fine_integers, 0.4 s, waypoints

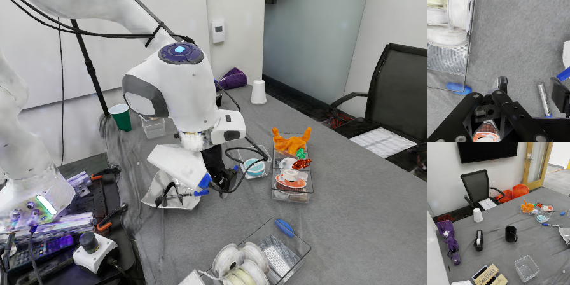R 419 -319 195, 13 7 -99, -38 93 1, 49. Camera 252 -727 635, 33 75 -57, 89 -44 -7
41940,-31915,19536,-5790,29448,631,4938

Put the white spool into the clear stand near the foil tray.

36555,-41839,17223,-3378,28808,-766,4936
